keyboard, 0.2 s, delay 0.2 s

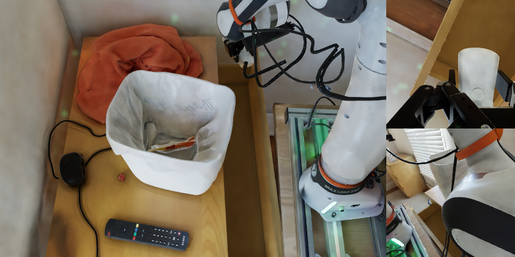R 163 971 847, 4 100 1, -89 4 -44, 54. Camera 1022, 0 86 51, 100 0 0

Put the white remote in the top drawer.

> d2 f24 k1 q1 x41
